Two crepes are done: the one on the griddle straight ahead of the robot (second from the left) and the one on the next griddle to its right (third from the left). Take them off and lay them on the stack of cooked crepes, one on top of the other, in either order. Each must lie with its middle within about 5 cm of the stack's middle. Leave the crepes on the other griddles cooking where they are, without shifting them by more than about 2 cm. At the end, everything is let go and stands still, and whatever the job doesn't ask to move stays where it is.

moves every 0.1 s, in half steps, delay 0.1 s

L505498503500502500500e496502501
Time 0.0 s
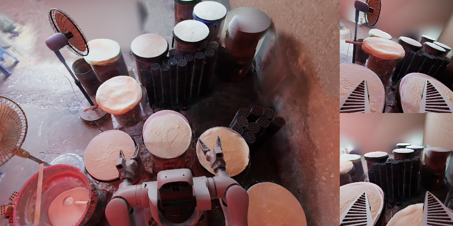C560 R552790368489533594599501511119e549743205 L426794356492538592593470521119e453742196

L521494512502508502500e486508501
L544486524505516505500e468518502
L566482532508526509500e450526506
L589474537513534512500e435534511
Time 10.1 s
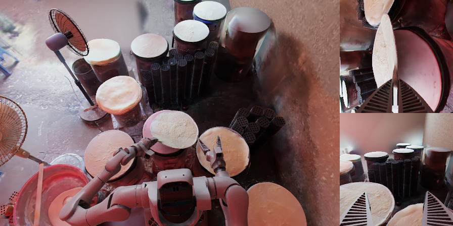C560 R552790368489533594599501511119e549743205 L467811377548566558458575449009e373742262

L495410554518496488491
L485414550514494489491
L480418543514494489492
L475424540513494491492
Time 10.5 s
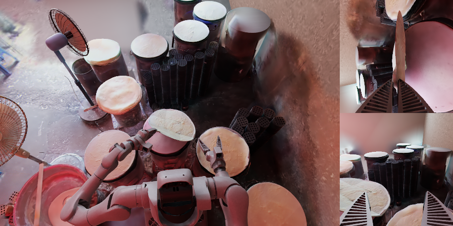C560 R552790368489533594599501511119e549743205 L465793388551555566466584457009e373742261

L477446527507494493492
L480456522507496495492
L488476513
L495490505
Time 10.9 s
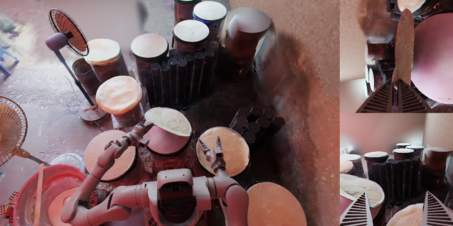C560 R552790368489533594599501511119e549743205 L462783393551549571471587460009e373743259

L496492503
L498494502
L498496502
L498496502
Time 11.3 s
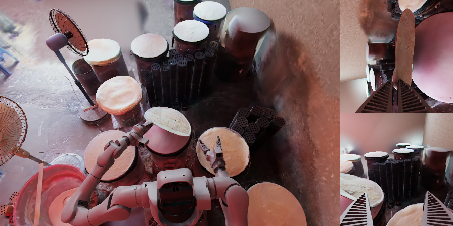C560 R552790368489533594599501511119e549743205 L461782393551549571471587461009e374743259

hold
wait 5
L498518488
L496536478498502500492
L494550471496504503492
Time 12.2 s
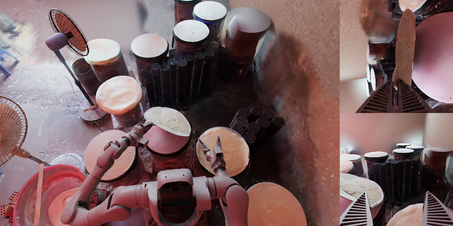C560 R552790368489533594599501511119e549743205 L461784392551548571472588461009e374743258

L494552469
L493554467496504503492
L491556467495504503492
L490554469495502503492
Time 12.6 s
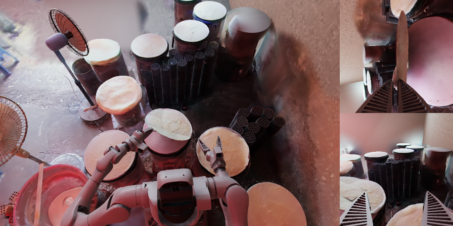C560 R552790368489533594599501511119e549743205 L460794386553550569469586460009e375743253

L491554467493502505492
L490554469491502506492
L488554470491502506492
L488556470491502508492
